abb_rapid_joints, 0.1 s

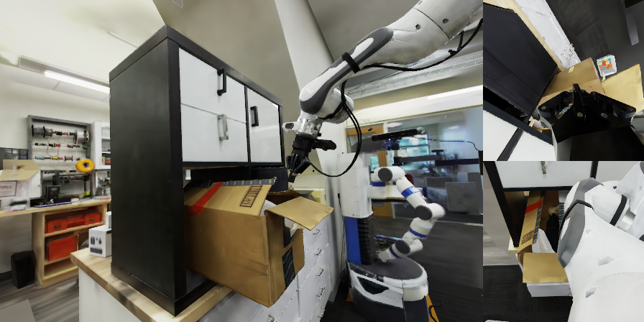R joints 30 3 -48 -115 21 133 -84, 615 -155 317, 35 11 -93, -76 61 -21, 1. Camera 367 522 356, 57 -82 6, -82 -57 -5
MoveAbsJ [29.8,3.0,-48.2,-115.1,20.8,133.2,-83.6], vmax, fine, tool0;
g_MoveTo 0.7;

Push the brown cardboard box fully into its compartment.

MoveAbsJ [31.5,-9.5,-44.6,-124.6,6.2,136.2,-62.6], vmax, fine, tool0;
g_MoveTo 40.7;
